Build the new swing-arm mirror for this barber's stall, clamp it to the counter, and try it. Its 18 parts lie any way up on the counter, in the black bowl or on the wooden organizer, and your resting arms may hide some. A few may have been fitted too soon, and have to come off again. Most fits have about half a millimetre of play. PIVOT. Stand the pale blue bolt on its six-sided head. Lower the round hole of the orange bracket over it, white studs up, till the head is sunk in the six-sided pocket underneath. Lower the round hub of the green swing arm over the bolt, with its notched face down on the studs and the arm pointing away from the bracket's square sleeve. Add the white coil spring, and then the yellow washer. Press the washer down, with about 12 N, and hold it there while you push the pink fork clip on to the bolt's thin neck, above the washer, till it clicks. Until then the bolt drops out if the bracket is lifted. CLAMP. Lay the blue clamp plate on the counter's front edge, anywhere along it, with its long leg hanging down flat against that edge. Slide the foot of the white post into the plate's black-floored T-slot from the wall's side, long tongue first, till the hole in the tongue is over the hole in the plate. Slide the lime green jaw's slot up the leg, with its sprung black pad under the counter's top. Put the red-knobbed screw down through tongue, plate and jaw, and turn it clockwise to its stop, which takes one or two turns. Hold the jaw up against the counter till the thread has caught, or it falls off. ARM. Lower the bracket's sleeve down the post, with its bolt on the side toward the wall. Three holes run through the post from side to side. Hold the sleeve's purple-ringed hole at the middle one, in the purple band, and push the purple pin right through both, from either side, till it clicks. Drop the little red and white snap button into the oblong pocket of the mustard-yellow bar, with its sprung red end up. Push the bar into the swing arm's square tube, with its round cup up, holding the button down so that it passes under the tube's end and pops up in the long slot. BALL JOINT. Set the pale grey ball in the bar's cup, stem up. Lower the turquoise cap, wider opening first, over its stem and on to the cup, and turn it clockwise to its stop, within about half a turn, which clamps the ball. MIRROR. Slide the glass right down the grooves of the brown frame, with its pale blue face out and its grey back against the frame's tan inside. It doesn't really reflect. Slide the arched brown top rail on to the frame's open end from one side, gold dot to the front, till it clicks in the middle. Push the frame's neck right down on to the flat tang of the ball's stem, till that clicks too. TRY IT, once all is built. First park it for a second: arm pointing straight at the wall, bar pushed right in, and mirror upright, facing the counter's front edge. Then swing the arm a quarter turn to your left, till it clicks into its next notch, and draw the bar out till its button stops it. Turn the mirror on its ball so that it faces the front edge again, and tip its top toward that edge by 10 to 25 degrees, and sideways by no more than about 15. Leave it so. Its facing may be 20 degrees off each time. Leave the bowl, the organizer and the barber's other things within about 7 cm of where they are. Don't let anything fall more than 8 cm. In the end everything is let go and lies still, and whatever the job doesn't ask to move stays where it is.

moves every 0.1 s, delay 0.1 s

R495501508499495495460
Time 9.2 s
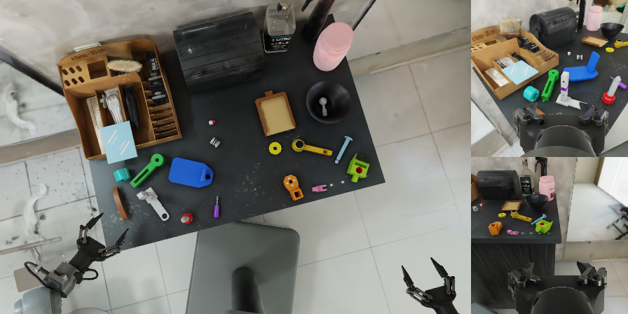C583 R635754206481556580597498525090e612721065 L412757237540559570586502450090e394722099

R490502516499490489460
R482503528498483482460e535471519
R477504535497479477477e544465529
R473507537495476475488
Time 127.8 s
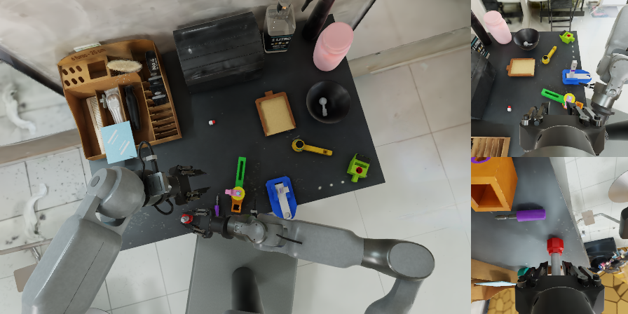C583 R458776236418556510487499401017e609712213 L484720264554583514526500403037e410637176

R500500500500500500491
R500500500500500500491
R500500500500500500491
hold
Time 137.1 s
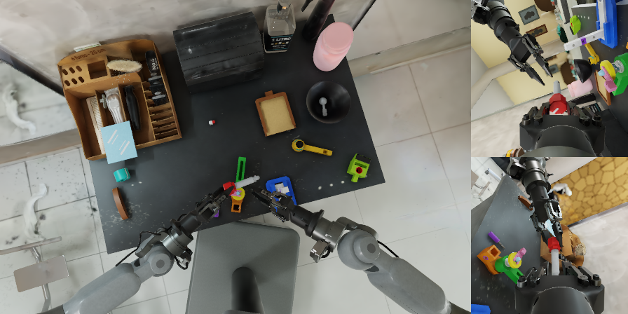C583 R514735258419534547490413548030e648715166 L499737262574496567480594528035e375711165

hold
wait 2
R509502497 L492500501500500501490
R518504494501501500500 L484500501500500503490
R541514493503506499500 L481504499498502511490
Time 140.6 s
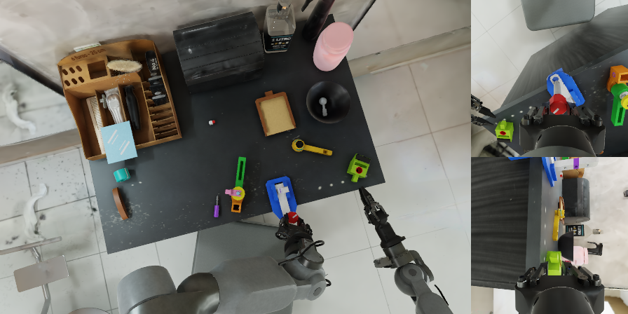C583 R606780262461519590493402517030e653706127 L545760239509592537404499527035e467640211

R490502517
R491502516
R492502515
R494502512
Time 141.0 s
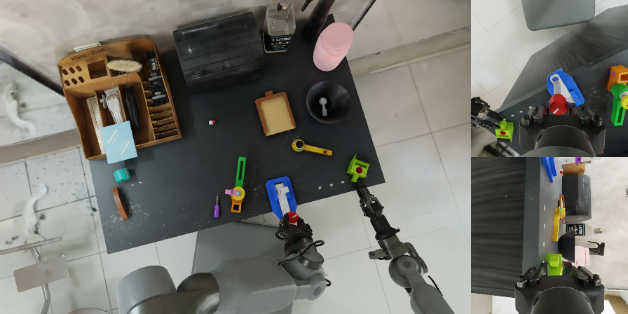C583 R603781268461518590493402517030e653709132 L545760240509592537404499527035e467640211

R494502510
R496501506508500503494
R498499502515500507494
R498510497508499505479
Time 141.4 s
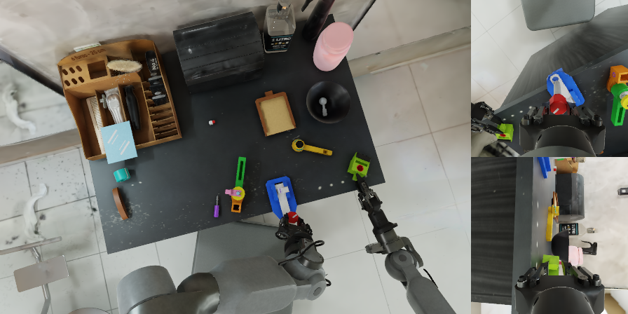C583 R602778272461504592498400504025e653712136 L545760240509592537404499527035e466640211

R497512497501499501482
R498503498500500500489
R498501498500500500490
R499501498500500500490
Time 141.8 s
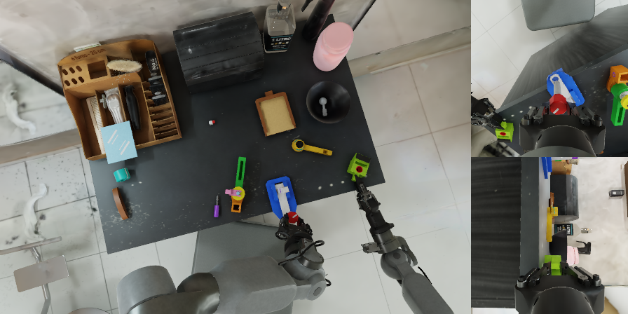C583 R602781271460503592499400503018e653714139 L545760240509592537404499527035e466640211

R499501498
R499501498
R499501499
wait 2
R500499499
R500496499
R501491498501500499490
R502487497503500499490
R503488497504500499490
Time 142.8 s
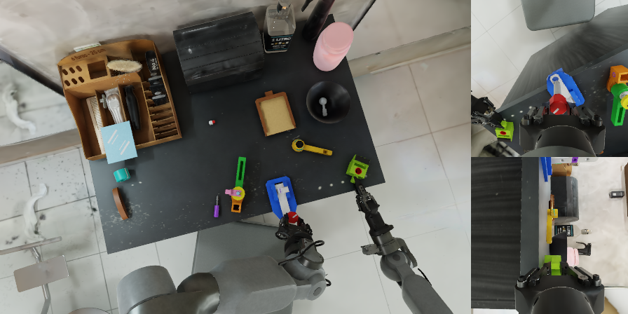C583 R601779269460503592498400502018e653714138 L545760240509592537404499527035e466640211

R503492498503501499490
R502496499
R501497500
R502496501
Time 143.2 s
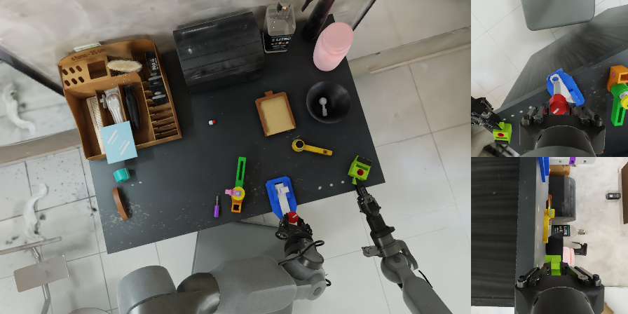C583 R601778269460501592497400500018e653713137 L545760240509592537404499527035e466640211

R502496501
R502497501
R501497501
R500498501
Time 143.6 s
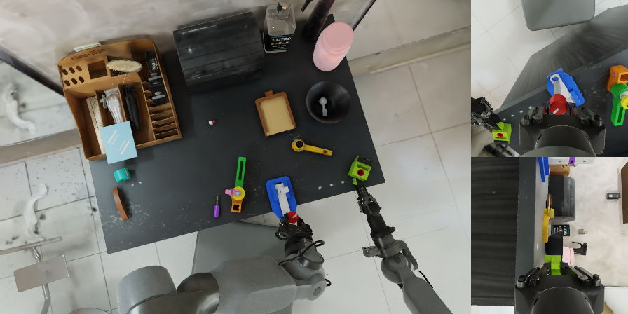C583 R602778269461501592497400500018e653713136 L545760240509592537404499527035e466640211

R500498501
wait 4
R502498492
R504496482
R506496462
R507498445
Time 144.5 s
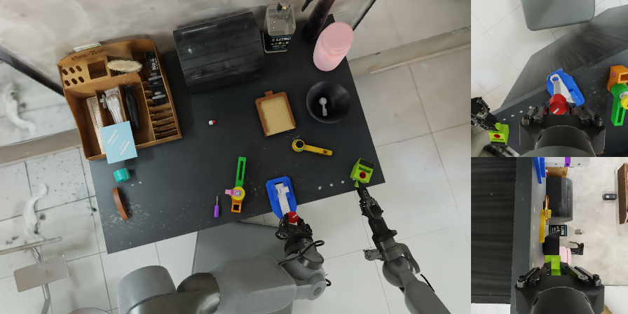C583 R602774262460499592498400498018e653709132 L545760240509592537404499527035e466640211

R502507439499497500490
R495516440499495499490
R485529446498490499490
R478537452498486500490
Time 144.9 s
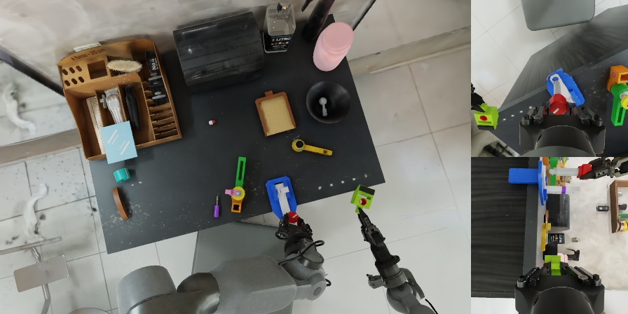C583 R600778239453499588497400497018e653705127 L545760240509592537404499527035e466640211

R474547468498483500490
R468554479498479500490
R463554494499478500490
R462553503499479500490
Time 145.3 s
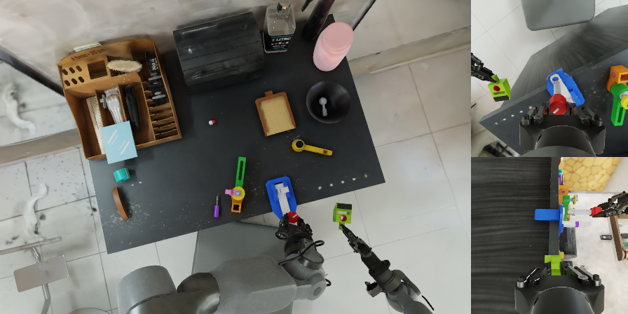C583 R589796229430501572497400498018e652715137 L545760240509592537404499527035e466640211

R455547508500480500490
R452543511500482500490
R445533510500487501490
R441525508500491501490
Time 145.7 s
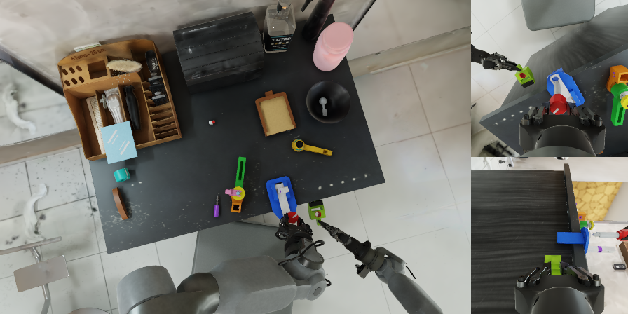C583 R571813233416501554497400497018e648730152 L545760240509592537404499527035e466640211

R437512500500495501490
R436503495
R451497493
R467496494
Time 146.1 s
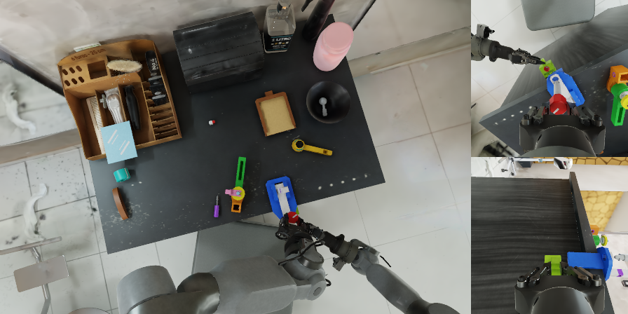C583 R548815233414500550498400496018e645737159 L545760240509592537404499527035e466640211

R486499497
R494500498
R499501499
R499501499
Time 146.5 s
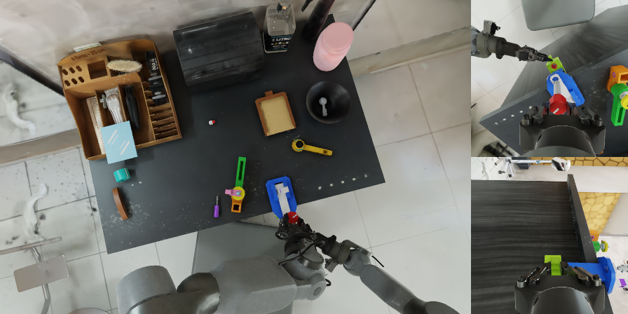C583 R545815233413500550498400497018e644738159 L545760240509592537404499527035e466640211

R499501499
R499501499
R499501499
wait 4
R499499499
R498497498
R498495498499500500490
R500495499
R501494500
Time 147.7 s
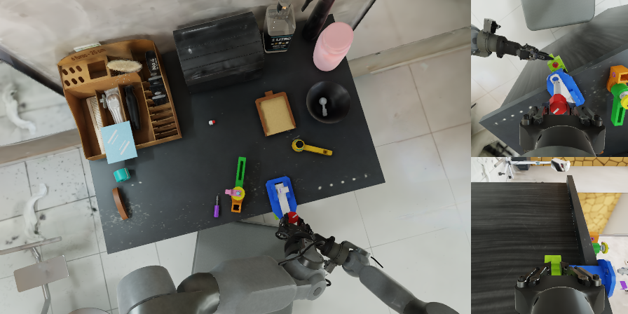C583 R544814232413500550498400498018e645737159 L545760240509592537404499527035e466640211

R501494501
R501494501
R502494501
R502494501
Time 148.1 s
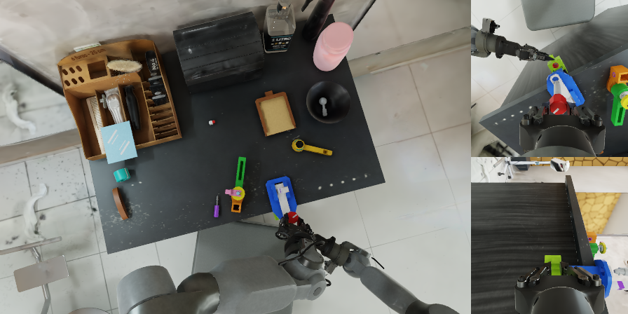C583 R544812232413500550498400498018e645736158 L545760240509592537404499527035e466640211

R502495501
R501494501
R501494501
R501493501
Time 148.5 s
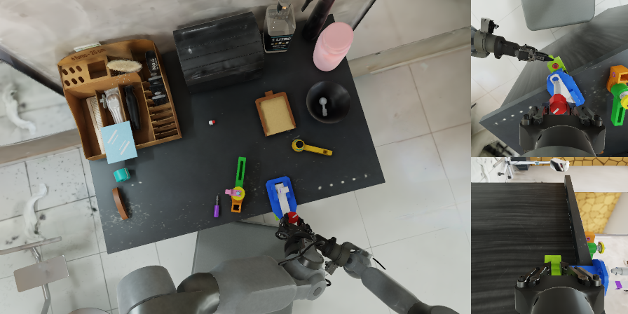C583 R544811231413501550498400498018e646735157 L545760240509592537404499527035e466640211

R500492501
R500490502
R500490502
R500490501
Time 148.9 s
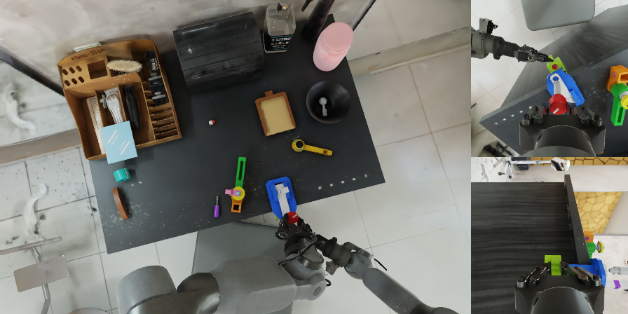C583 R544809232414501550498400498018e647733156 L545760240509592537404499527035e466640211

R500492500
R500493500
R500494501
R500493501
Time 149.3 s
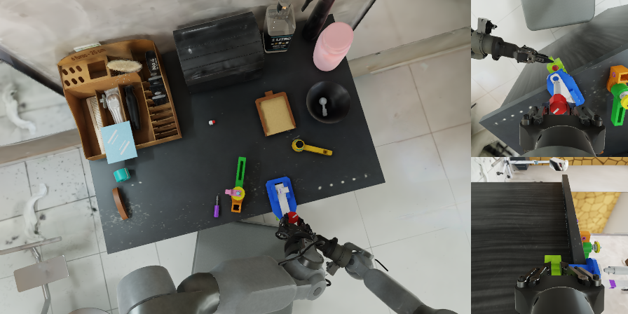C583 R544807232414501550498400498018e647732156 L545760240509592537404499527035e466640211

R500493501
R500494500
R500494500
R500493501
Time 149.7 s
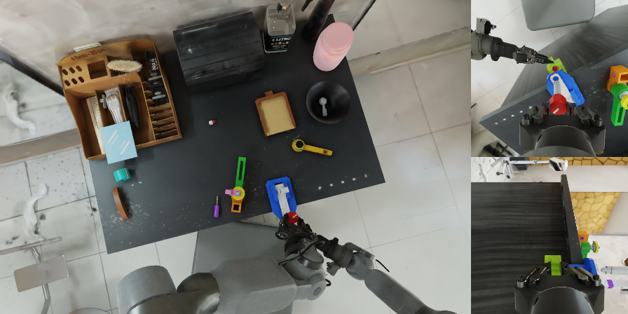C583 R544805232414501550498400498018e648731155 L545760240509592537404499527035e466640211

R500492501
R500493500
R500492500
R500492501
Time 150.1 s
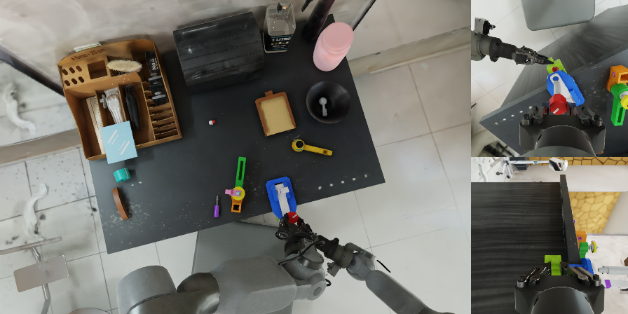C583 R544803232414501550498400498018e648730154 L545760240509592537404499527035e466640211

R500493501
R500492501
R500491501
R500491501
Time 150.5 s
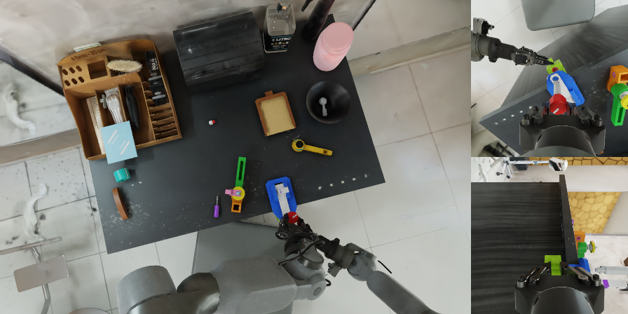C583 R545802232414502550497400499018e649729153 L545760240509592537404499527035e466640211

R500500500500500500490
R500500500
hold
hold
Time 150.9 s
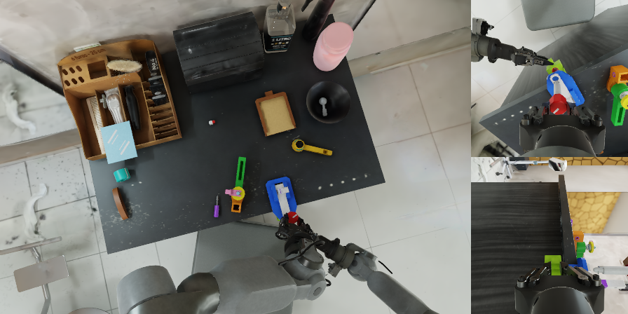C583 R545801232414501550498400499018e649729153 L545760240509592537404499527035e466640211

hold
R501500500501500501490
hold
R501499500
R500497501
R500496501
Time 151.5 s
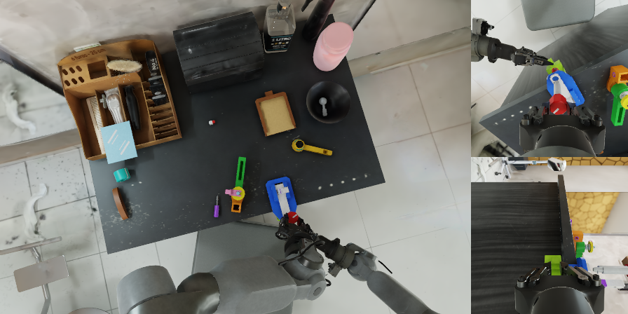C583 R545801232414501550498400498018e649729153 L545760240509592537404499527035e466640211

R500494501
R500494501
R500494501
R500496501
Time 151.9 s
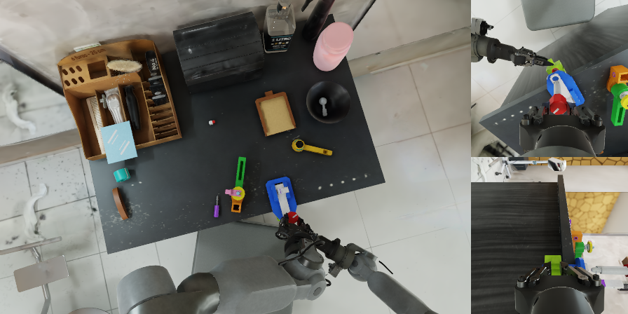C583 R545800232414501550498400498018e649728153 L545760240509592537404499527035e467640211

R500497501
R500497501
R500497501
R500497501
R500497501
R500497501
R500498501
R500498502 L501502499
R501497502 L501504498499500499490
R501497502 L501504498e490518519
R501497503502500501490 L501504499e488523523
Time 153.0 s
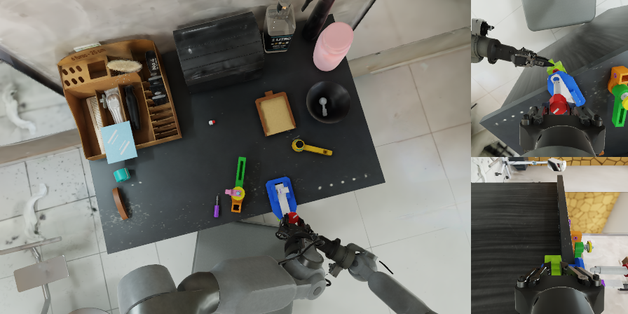C583 R545800232413501550498400499018e649728153 L545760240509592537404499527035e466641213

R501497503 L502507496
R501498504 L501505497
R501497504 L500504499e494516514
R501497505 L500506499e492521518
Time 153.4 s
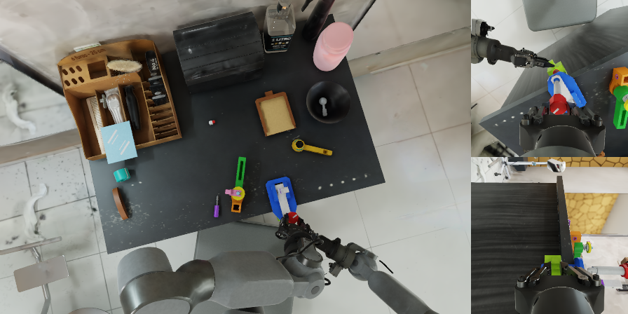C583 R545800232413500549499400498018e649728153 L546762240510592537404499527035e463647219

R501497505 L500506497
R501496505 L500503498
R501496505 L500503499e495514510
R501496505 L500503499e496514510
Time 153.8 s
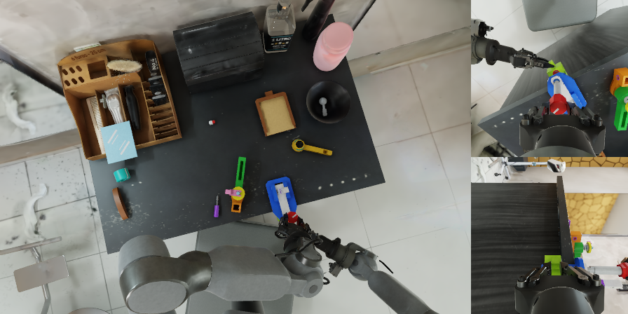C583 R545800232413500549499400498018e649728153 L546763240510592537404499527035e462652223

R501497505 L501503497
R501497505
R501496505
R501496505
R501497505
R501497505
R501496505
R501496505 L500501499
R501497505 L499502499
R501497505 L499503499e496513508
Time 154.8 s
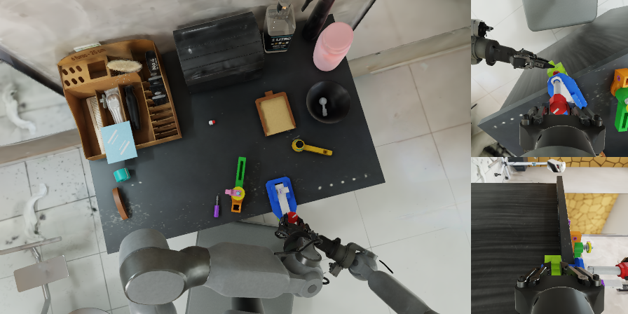C583 R545800232413500549499400498018e649728153 L546764239510593536404500527035e461656225

R501496505 L500504499e495517511
R501496505 L501505498
R501497505 L501504499
R501497505 L500504500
